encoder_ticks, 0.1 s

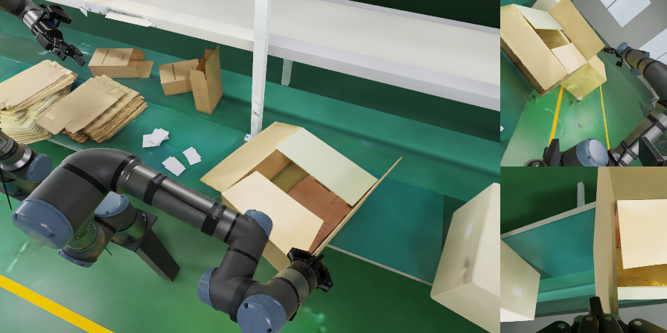R joints -181 -112 -80 -54 135 122, 41 -993 348, 70 -30 -64, 40 92 0, 0. L joints -80 -85 -85 -157 35 100, 329 -19 497, -33 -89 -32, -67 -1 74, 75. Camera -237 -911 1115, 52 22 -83, 38 -92 0
-16,773,1135,1439,3586,3437,0,1140,1086,1083,262,2451,3184,75

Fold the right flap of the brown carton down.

0,813,1095,1440,3565,3447,0,1140,1086,1083,262,2451,3184,75
